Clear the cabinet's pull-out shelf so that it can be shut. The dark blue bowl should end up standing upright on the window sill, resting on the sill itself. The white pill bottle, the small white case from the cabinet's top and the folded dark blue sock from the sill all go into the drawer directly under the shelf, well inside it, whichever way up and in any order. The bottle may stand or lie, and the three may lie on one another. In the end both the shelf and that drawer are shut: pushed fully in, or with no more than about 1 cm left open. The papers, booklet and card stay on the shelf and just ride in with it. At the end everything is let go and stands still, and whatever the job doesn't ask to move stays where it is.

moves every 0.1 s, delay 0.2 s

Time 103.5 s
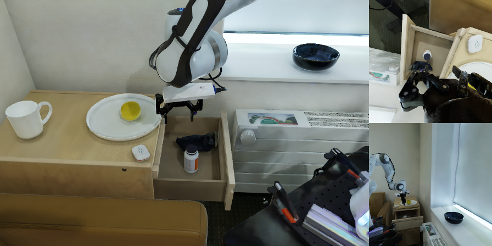C540 R494644420498600501402498479076e558499364

R471497476499487497500
R474498480498489497500
R471501481499489497500
R470503482499489497500
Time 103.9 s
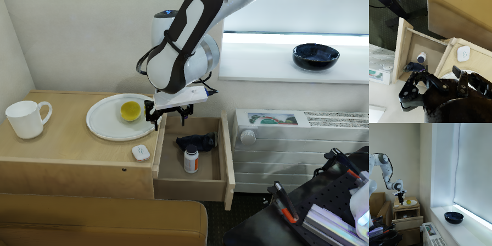C540 R486643412497600501405498470076e556499360

R469503483499489497500
R471503484499490497500
R480502491499492497500
R484502494500493496500
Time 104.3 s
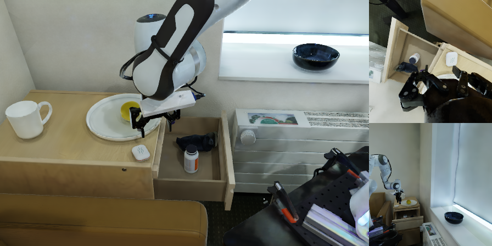C540 R478644406497600501407498463076e554501358

R488501496500494496500
R488501495500494497500
R489500495499495497500
R491500496499495497500
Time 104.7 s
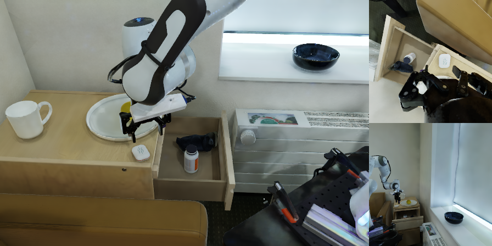C540 R472645403497600501409498458076e551503357

R492500497499495497500
R493500498500495497500
R493500498500495497500
R494500498500495496500
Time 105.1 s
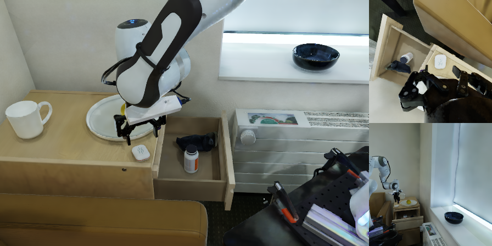C540 R469645401497600500410498457076e550505357

R496500500500496496500
R499499501500497497500
R501499503500497497500
R502499503500498497500
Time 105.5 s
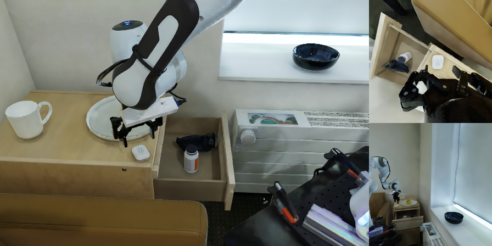C540 R467645399498600500411498455076e549505356

R502499503500498497500
R502499503500498497500
R501499503499498497500
R501499503
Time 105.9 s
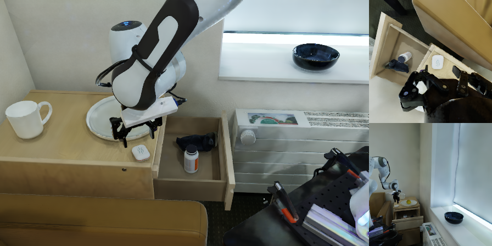C540 R467645399499600501412499453076e549506356

R500500503
hold
hold
hold
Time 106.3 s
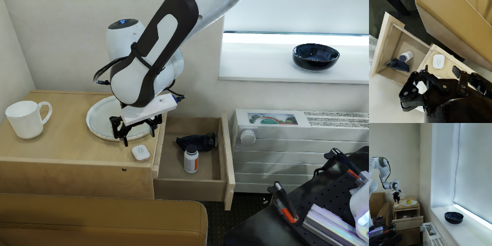C540 R468645401501600500412501452076e549506357

R500500498
hold
hold
hold
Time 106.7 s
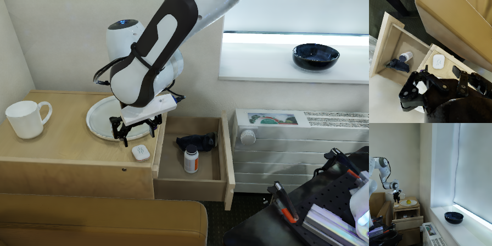C540 R468645400501600500412500452076e549506358

hold
R500506500
R500512499
R500520499
R498524498
R496524499
R494522501
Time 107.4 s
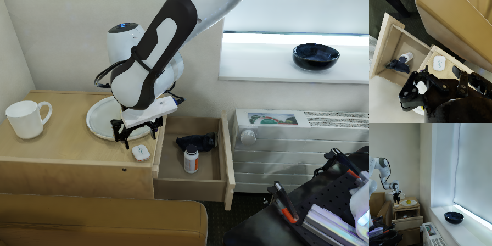C540 R469648399503600499412502452076e548508358

R493517502501501503500
R493514502501501503500
R493512501501501503500
R494511501501501503500
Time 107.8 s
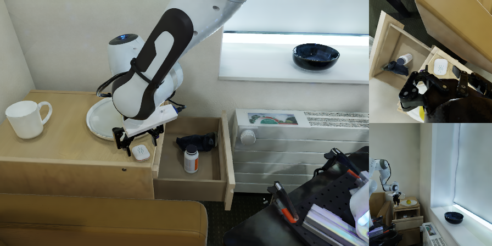C540 R469654399503600499412502452076e546511358

R494512501501501503500
R494511501501501503500
R494508501501501503500
R494505501501501503500
